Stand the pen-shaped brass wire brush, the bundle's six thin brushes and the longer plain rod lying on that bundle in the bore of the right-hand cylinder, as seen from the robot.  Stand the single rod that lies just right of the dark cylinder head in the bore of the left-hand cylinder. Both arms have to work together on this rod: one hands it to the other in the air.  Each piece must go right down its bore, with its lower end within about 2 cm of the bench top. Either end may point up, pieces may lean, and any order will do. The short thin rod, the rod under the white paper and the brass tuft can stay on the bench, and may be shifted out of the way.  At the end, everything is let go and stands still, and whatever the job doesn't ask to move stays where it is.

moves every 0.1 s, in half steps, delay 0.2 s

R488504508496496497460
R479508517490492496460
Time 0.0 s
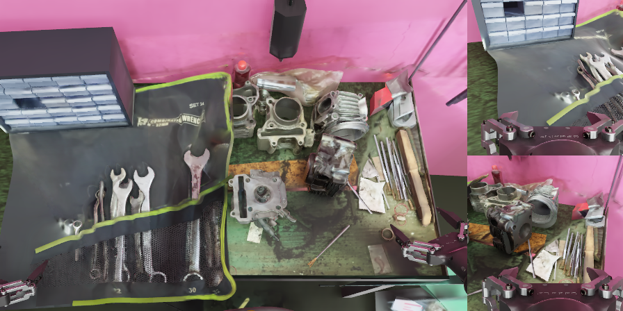C566 R595705308473559576594500534103e607656162 L401709291524562575596498471104e442679167

R460516534485484491460e596512569
R445524545482478489460e628506603
R437544548478474488460
R443560547478476488466
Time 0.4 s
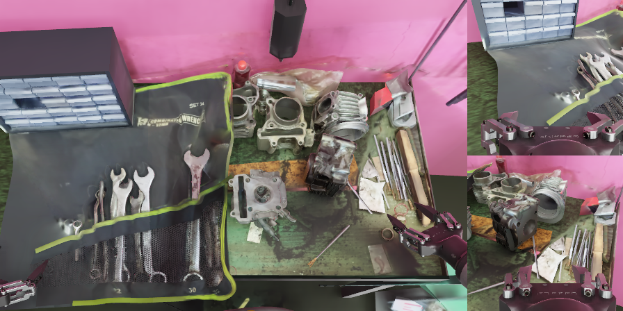C566 R589708312470566569591499540057e619656171 L401709291524562575596498471104e442679167

R467566525484484489481
R488558512493492495492e552464576
R495544505e535466547
R502532502
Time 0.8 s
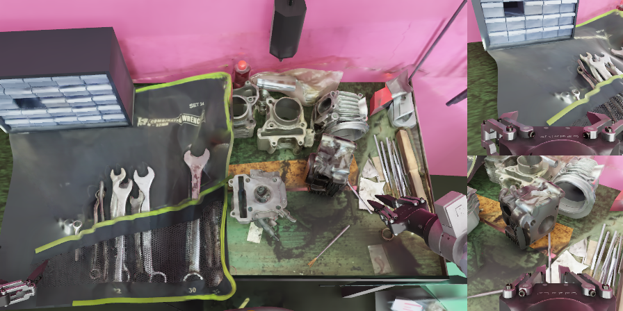C566 R580718319466576556585499552018e645648197 L401709291524562575596498471104e442679167

R500516498
R502504500e507490509
Re507488509
hold
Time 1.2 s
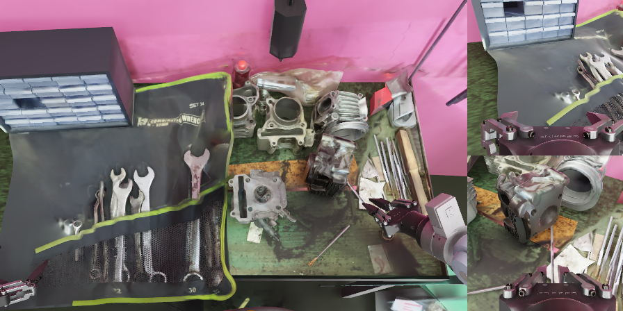C566 R579723320466576555585500553017e648644202 L401709291524562575596498471104e442679167

hold
hold
R502506498
R502512498
R503514496e520468524
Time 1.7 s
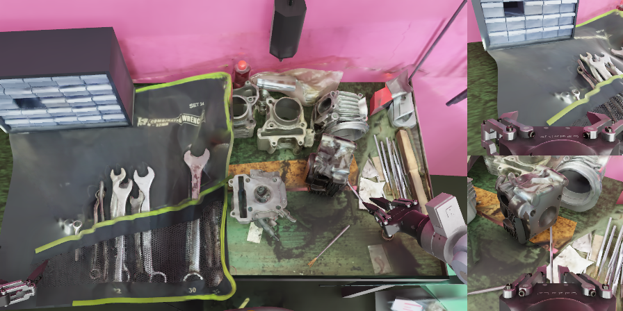C566 R579723320466576555585499553017e650643203 L401709291524562575596498471104e442679167

R503514496e525458533
R501516494
R499518494
R500510500e514476527
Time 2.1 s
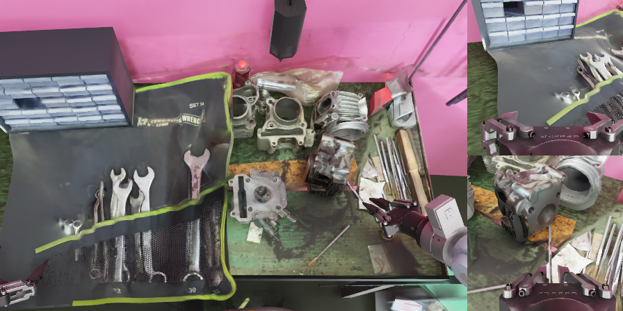C566 R580725320466576555585499553017e652638207 L401709291524562575596498471104e442679167

R502506502e517468533
R502510498
R501512494
R500508500
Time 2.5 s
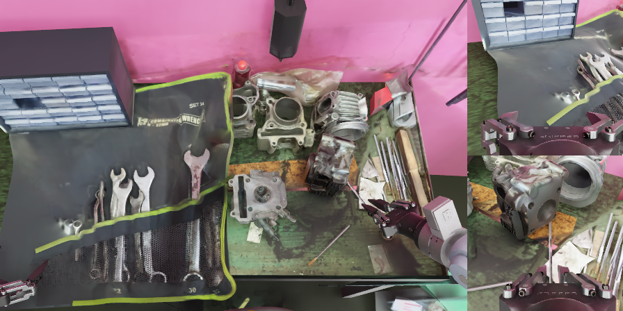C566 R580727320466576555585499553017e654634211 L401709291524562575596498471104e442679167

R500508500e510480526
R502512498e511476528
R503514494
R500500500500500500500
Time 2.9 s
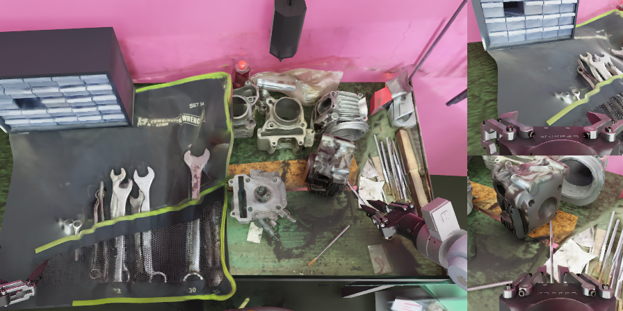C566 R579728320466576556585499553017e655633213 L401709291524562575596498471104e442679167

R500500500
hold
hold
R500504498
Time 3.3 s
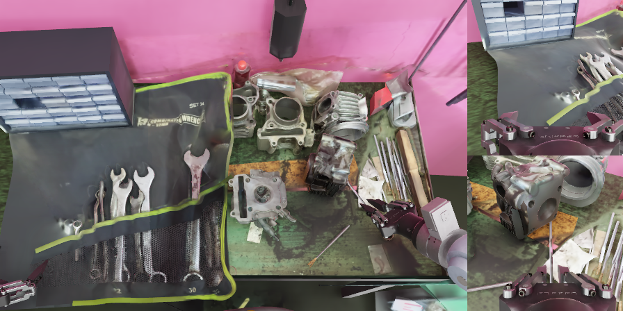C566 R579728320466575556585499553017e656632215 L401709291524562575596498471104e442679167

R500506498
R500506498500500500483
R500506498500500500483
R503506496500500500490
R504504499
R504504499
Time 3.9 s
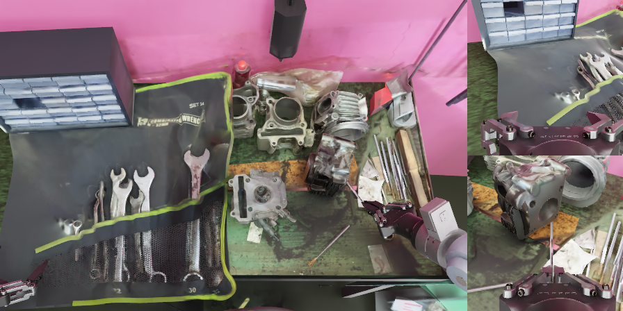C566 R579728320465575556585499553004e656632215 L401709291524562575596498471104e442679167

R502504498
R510496492
R517490487
R524488478e499476469
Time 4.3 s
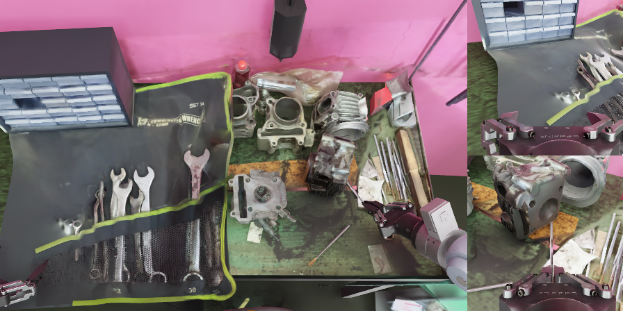C566 R579728320465575557585499553004e656631214 L401709291524562575596498471104e442679167

R524488478e494480462
R522492479
R515492484
R516476493
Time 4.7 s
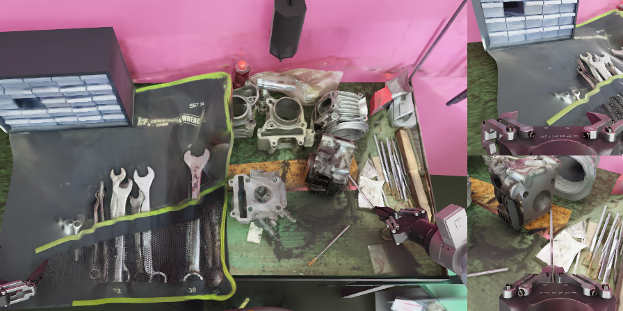C566 R585728316466576556585499553004e655628208 L401709291524562575596498471104e442679167

R521458498
R514468500
R502486500
R492496499
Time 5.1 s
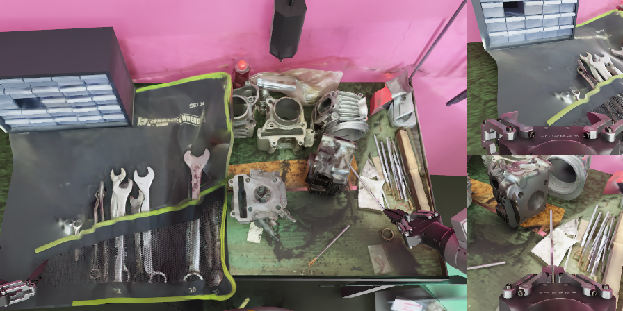C566 R590723314466575556585499553004e653627201 L401709291524562575596498471104e442679167

R494494501
R494494501
R496496501
hold
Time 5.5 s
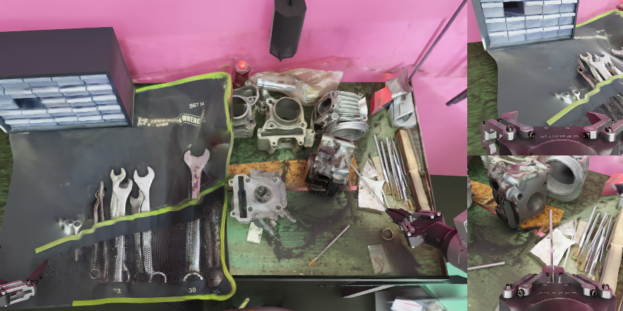C566 R590723314466575556585499553004e653626200 L401709291524562575596498471104e442679167

hold
hold
R502482500497500504497 L513490508504504503460
R506464499495500507497 L525482519505508507460
R516434499494498513497 L549466533510516512460e488486490
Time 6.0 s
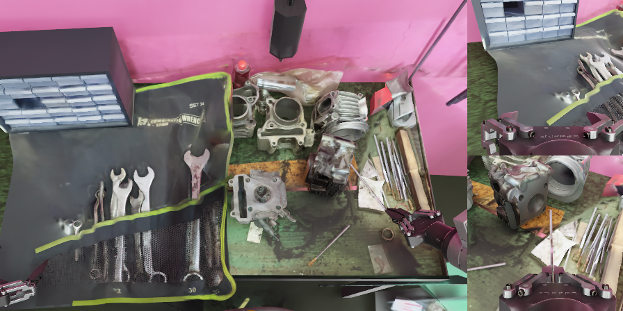C566 R589722314465575556585500553004e652626199 L401708292524562575596499471100e442678167

R521414498491498519497 L564454543513520517464e483484491
R519390505493494517497e494472479 L581446550515526521476
R513380508495490515497e503466496 L591438560517528521487
R474396522504472499497 L596432565520530524500
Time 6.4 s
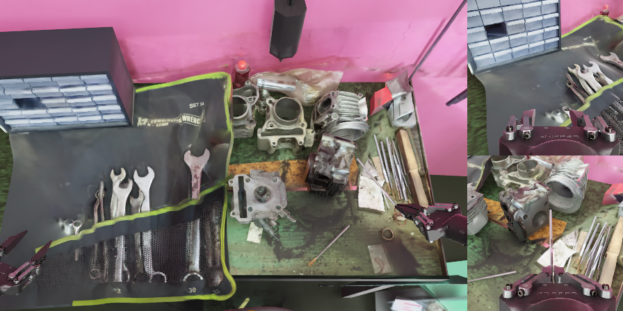C566 R591707313455574550583512555004e650625194 L410701298526558577592510461048e440677166

R439414534515456484497 L597432563520530524500
R401434542524446476497 L599434562520532524500
R390450548531446471497e534470622 L599436562522534526500
R380462548540446470497e525468624 L601442560523536528500
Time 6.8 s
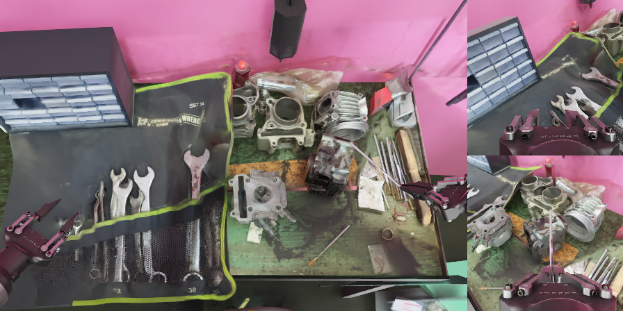C566 R583688318447573543568506573004e654620203 L429689311533553578579530446041e434678171

R378468546543448473497 L605446559523536528500
R379478544548454480497 L610454558525540531500
R378482548554456483497 L612460554529544533500
R379494544555460487497 L613472550530546536500
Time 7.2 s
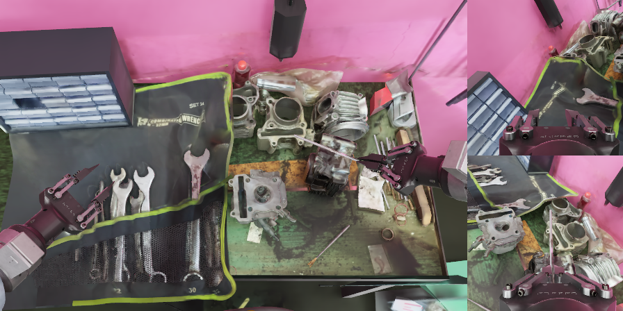C566 R560680329447571545535470589004e658615227 L449678323542548577556553436041e423679182

R378494546558462492497 L615478548530546536500
R392502536552466493497 L612488544525540531500
R409504535546470494497 L607494537520534526500
R434504531533478496497 L592502522512520514500
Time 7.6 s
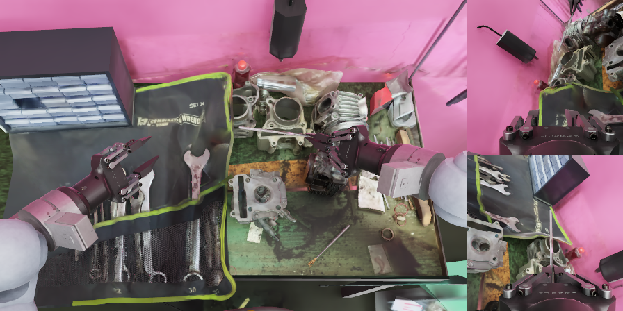C566 R536677339438555556507433574004e656612250 L471673333554545571519576438041e410677198

R455506525523486496497 L573506513505508505500
R481504515513494498497 L556508504
R495504505 L542502501
R503502505 L522500502
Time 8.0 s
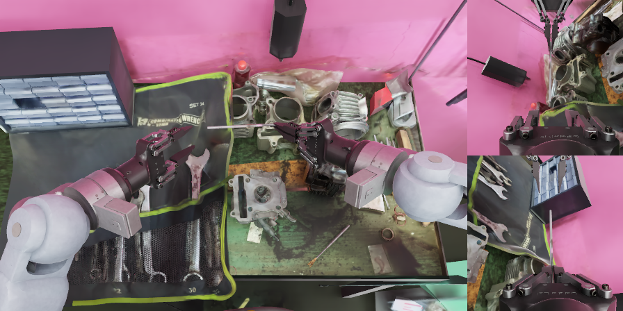C566 R523677344431544558495418557004e652612264 L488674337558545568504582443041e407677211

R503502505 L510498500
R501502504
hold
hold
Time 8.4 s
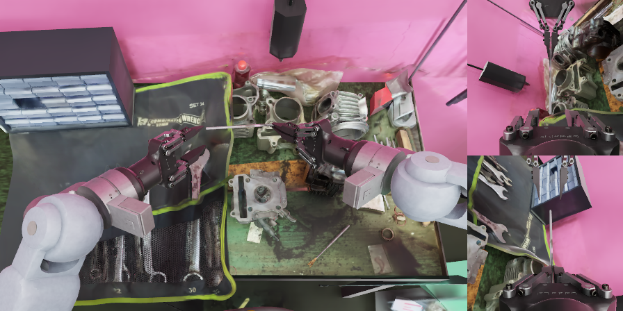C566 R523677345431543558495417556004e651612265 L492674338558545568504582443041e408679214

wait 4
L510506510
L521510520
L527516529
L531518534
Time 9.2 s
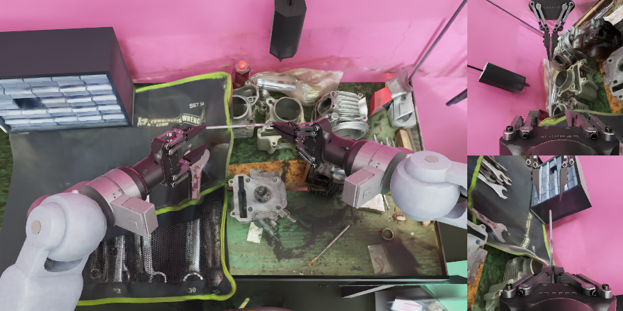C566 R523678345431543558495417556004e651612265 L494674338558545568504582443041e409680215

L528516527
L521512522
L508506512500500500460
L501502504500500500460
